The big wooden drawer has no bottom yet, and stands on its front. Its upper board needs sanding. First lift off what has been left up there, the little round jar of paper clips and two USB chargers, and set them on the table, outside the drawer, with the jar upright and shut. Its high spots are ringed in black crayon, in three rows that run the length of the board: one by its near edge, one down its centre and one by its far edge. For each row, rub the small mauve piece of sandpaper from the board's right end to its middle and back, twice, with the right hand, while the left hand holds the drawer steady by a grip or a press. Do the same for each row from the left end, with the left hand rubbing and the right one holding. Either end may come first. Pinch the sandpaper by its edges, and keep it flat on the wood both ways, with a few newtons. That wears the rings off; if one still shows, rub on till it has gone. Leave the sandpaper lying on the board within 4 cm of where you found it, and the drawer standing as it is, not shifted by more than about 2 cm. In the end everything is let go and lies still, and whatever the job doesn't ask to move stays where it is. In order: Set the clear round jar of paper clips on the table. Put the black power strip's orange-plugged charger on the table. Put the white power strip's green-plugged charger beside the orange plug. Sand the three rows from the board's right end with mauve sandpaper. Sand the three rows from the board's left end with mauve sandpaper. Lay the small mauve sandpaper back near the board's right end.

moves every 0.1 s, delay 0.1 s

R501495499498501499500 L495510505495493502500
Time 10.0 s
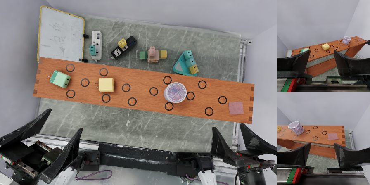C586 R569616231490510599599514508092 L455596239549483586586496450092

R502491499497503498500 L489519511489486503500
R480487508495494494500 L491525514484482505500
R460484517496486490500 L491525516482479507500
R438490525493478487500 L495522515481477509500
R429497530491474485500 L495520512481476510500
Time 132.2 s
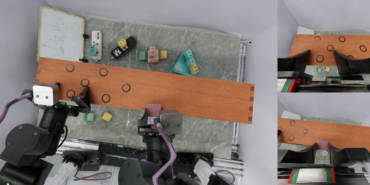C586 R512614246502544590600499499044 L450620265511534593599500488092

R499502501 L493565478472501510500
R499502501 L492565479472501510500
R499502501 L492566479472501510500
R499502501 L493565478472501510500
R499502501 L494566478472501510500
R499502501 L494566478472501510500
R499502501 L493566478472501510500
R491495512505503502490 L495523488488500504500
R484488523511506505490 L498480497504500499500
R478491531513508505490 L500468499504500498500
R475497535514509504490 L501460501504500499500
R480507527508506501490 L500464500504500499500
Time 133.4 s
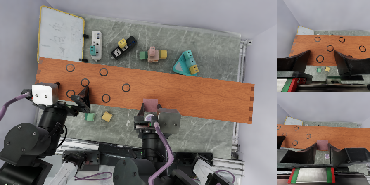C586 R508611251505535593600504493044 L450616266511532594599500488092

R486516519503503498490 L499478497
R494519512500502497490 L498494494
R498521509499501496490 L498496495
R503520506498501495490 L499494496
R507515503498501495490 L499493496
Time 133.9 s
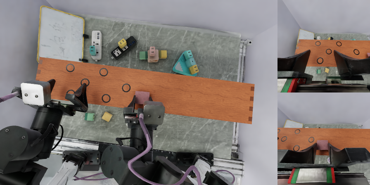C586 R503619255508534594600500492044 L450612266512531594599499488092

R509504502499501498523 L499493497
R510500501500501499523 L499495498
R509500501500501499520 L500498499
R509500501
R508499502
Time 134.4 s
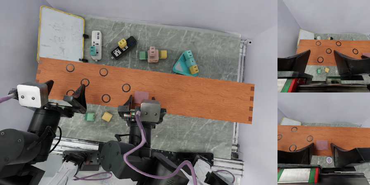C586 R504620255509534593600499491066 L450610265512531594599499488092

R507499502
R507499502
R509498498498500495500
R510497495495500492500
R509483497498499496500
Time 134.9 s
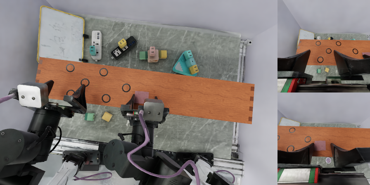C586 R507619255510535593599496491066 L450610265512531594599499488092

R506471501500498502500
R515479504502497504500 L503500499500496499500
R523488504503496505500 L506501499500491498500
R539502499500495502500 L522503496499489498500
R551498494500493503500 L533505495499488498500
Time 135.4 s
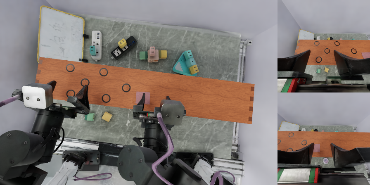C586 R518613255511533594599497489066 L454610264511530595599500489092

R563494491500492503500 L549508492498489498500
R568498490500491501500 L556510491497489499500
R565504491498492499500 L560511490497490500500
R559509493497492499500 L561511490497490502500
R543510497497495499500 L557512491497492502500
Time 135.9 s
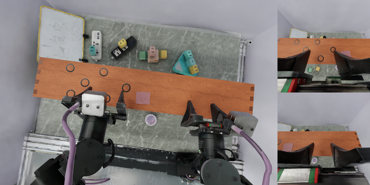C586 R553611248513532594599499486066 L484612259512533594599501487092

R532513500496498499500 L554511492498493503500
R508510504497496500500 L542509495499494501500
R493509508497494500500 L533506497500495500500
R486507509497493501500 L518507499500495500500
R485505508498494501500 L509506500500496500500
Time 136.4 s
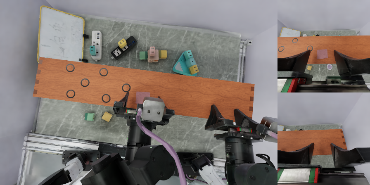C586 R564613246516533593599497484066 L508615256513535593599502486092

R486504508498495501500 L499506501500496500500
R487504508499495501500 L495504501500496500500
R488503508499496501500 L494502501500496500500
R491501505499497501500 L494502501500495500500
R495500503 L494502501500496500500
